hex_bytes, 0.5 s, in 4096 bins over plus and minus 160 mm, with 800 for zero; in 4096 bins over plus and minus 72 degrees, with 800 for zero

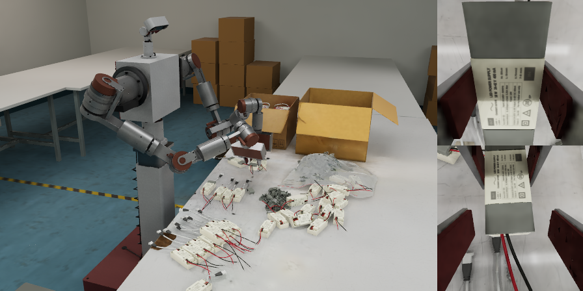R 167 776 1886, 24 79 57, 92 1 -40, 55. L 187 796 1943, -1 100 2, 94 1 -33, 39. Camera 885, 0 34 94, 100 0 0

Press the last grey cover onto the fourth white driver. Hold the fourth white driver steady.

4288DA5985FC5D3BF15C4C475F784E8778215DBFFF
